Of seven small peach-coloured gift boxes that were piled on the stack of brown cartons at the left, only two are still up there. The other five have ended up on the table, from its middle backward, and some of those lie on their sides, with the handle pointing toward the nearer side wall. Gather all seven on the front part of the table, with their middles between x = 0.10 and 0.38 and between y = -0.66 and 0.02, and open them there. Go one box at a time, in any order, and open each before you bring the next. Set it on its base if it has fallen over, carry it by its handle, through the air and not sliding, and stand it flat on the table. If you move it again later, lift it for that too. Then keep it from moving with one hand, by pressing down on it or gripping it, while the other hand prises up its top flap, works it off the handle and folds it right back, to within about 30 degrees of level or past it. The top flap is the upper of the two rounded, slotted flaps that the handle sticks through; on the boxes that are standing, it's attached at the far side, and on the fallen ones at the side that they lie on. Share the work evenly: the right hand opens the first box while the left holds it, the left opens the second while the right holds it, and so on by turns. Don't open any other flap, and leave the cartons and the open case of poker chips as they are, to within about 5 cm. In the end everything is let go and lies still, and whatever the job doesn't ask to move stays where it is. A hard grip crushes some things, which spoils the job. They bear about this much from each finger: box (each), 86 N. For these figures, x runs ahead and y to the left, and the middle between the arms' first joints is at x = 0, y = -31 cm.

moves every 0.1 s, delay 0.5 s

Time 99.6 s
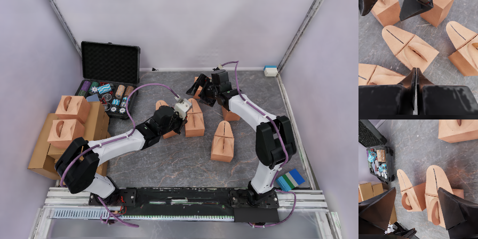C560 R513701393452562562575566493083 L503701364564545562570499429000

R482489464515485492500 L453483493494493503500
R485489466516486492500 L455481493495493503500
R486492467516486492500 L455480494495493503500
R486494467516486492500 L456477495495494502500
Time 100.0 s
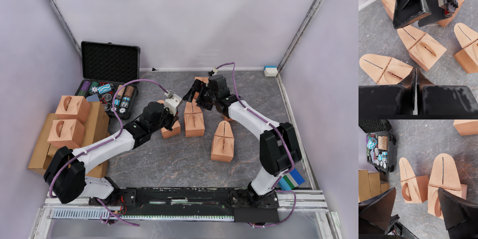C560 R508697384446557562577563509083 L492695365559546566575499434000

R486495467516486491500 L456475495496494502500
R486496467516487491500 L456475494496495502500
R486496467516487492500 L457476492496495503500
R487497467516487492500 L457477492496495503500
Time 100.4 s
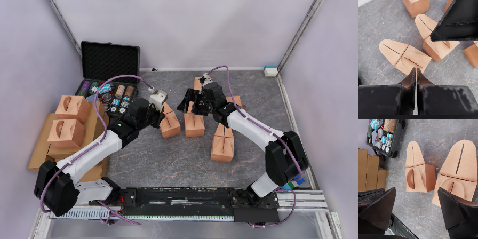C560 R502695374440554559577558526083 L479691365553550569580497441000

R487498468516488492500 L457477492496495503500
R487498468516488492500 L458477491496496503500
R486498469516488492500 L458477491495496503500
R487498469516488492500 L459477490495496502500
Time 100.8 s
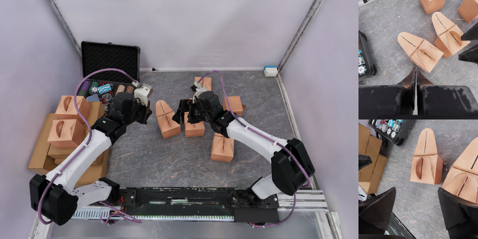C560 R497694363434551555575549544083 L465685366545553572586496449000

R487498469516488492500 L460477490495496502500
R488499469516488492500 L461480490495497502500
R488499469516488492460 L462483491494497502500
R489500470516488492460 L462485491493497502500
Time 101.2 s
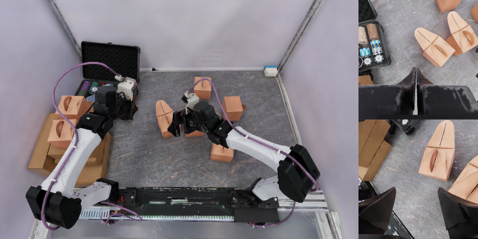C560 R491694352429549551570538560083 L451679367537556574591496458000

R489500470515488492460 L463485491493497502500
R490500473514490493460 L464483491494497502500
R491500475514491494460 L464483491494497502500
R493500478513492494473 L464483491494497502500
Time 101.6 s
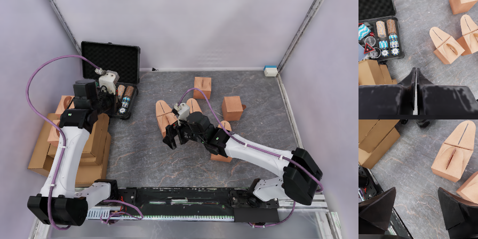C560 R486694341425547546562526574079 L436671367529558576594496466000

R496500484511494495500 L464484491494497501519
R498499489510496496500 L464485491493497501519
R499499493508497497500 L465486491493497501518
R501499496506499498500 L465489491493497500523
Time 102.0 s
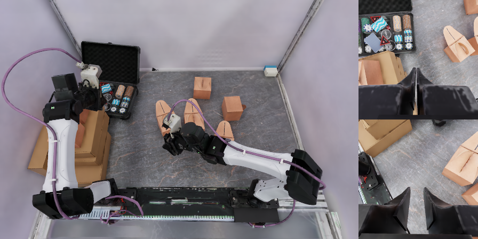C560 R480694330421547540550513585002 L420664368520562576597497476000

R502499498505500498500 L465492491494497500521
R503499501504501499500 L468495491494498500516
R503499501504501499500 L480497491495500499500
R503499501503500499500 L485498492496501499500
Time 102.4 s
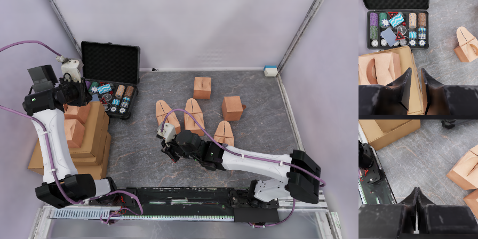C560 R478694324420547537544505589000 L406658368512565575599499485019

R502499500503500499500 L489498492497501499500
R502499500 L488497493497500499500
R502500499 L490498495
L493499495498501499500
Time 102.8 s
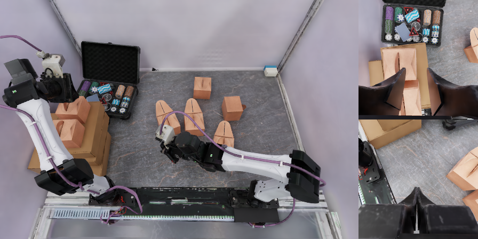C560 R477694324420547537544503590000 L394656368507568573600500491040

L497499495
L498498495499501499500
L497497496
L497497496499500499500
